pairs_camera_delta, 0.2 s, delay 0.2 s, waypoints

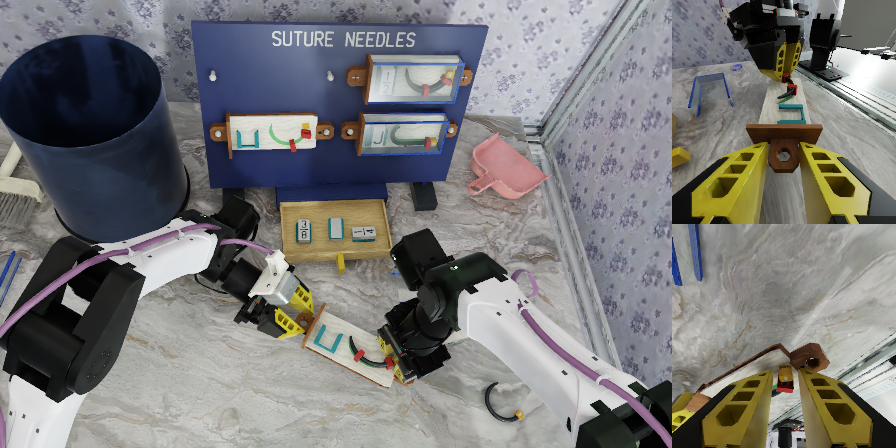R 89 202 793, -28 57 77, 47 78 -41, 24. L -53 149 822, 81 57 13, -42 73 -54, 28. Camera 841, 11 -51 -85

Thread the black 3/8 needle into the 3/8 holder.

R: position x=+6 y=-3 z=-7 rotation rx=-0.2 ry=-0.8 rz=-1.2 grip=-1 | L: position x=+0 y=+1 z=+1 rotation rx=+2.3 ry=+1.3 rz=+0.6 grip=-14
